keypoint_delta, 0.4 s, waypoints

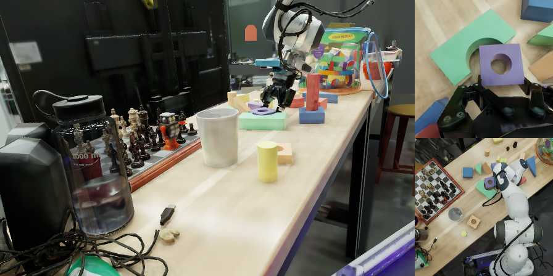R 195 244 915, -45 87 -20, -41 0 91, 75. Camera 263, -3 32 95, 99 11 0

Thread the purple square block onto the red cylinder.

R501394493520513539540514460
